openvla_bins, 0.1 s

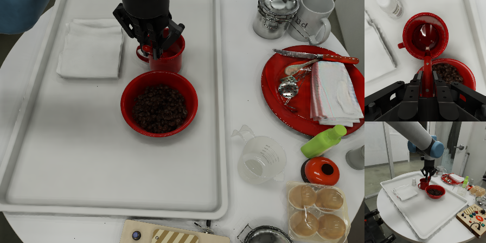R -60 -144 537, -2 44 90, 92 37 -16, 15. Camera 560, 2 -44 -90

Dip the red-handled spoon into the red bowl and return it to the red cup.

128 128 128 128 128 128 1
